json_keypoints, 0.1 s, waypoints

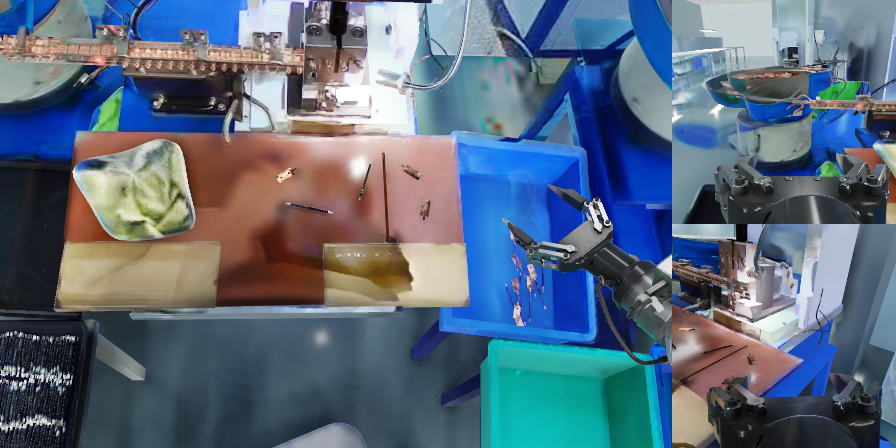R 365 -512 97, 91 21 -37, 26 -96 10, 88. L 534 307 158, 92 -29 -26, -31 -95 -1, 88. Camera 146 -63 866, 34 -20 -92, -37 -93 7
{"right": {"points": [255.9, -537.3, 141.0, 350.7, -460.7, 91.5, 378.8, -564.2, 102.7]}, "left": {"points": [424.0, 342.0, 189.8, 517.7, 255.3, 158.1, 550.8, 357.9, 158.9]}}

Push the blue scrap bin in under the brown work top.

{"right": {"points": [254.3, -568.4, 111.7, 350.7, -498.4, 62.0, 375.4, -589.7, 72.2]}}
